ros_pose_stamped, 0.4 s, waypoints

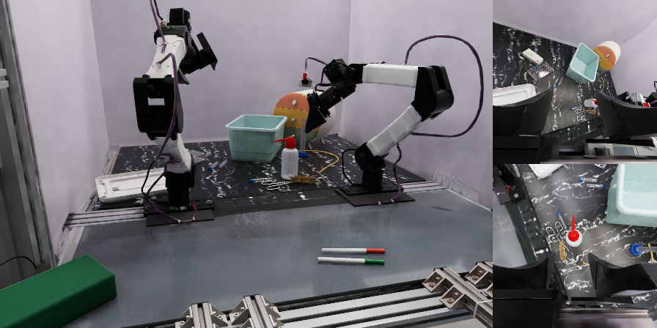R 163 -138 192, 29 75 -60, 92 -38 -3, 72. L 218 220 373, 91 -30 -29, -13 -87 47, 90. Camera -997 335 456, 93 -21 -31, -22 -98 0
right_pose: {position: {x: 0.1626, y: -0.1380, z: 0.1922}, orientation: {x: -0.746, y: -0.493, z: -0.366, w: 0.259}}
right_gripper: {position: 0.0719}
left_pose: {position: {x: 0.2177, y: 0.2199, z: 0.3727}, orientation: {x: 0.800, y: 0.080, z: 0.544, w: 0.240}}
left_gripper: {position: 0.0898}

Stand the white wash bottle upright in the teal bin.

right_pose: {position: {x: 0.1679, y: -0.1273, z: 0.1860}, orientation: {x: -0.738, y: -0.498, z: -0.376, w: 0.259}}
right_gripper: {position: 0.0710}
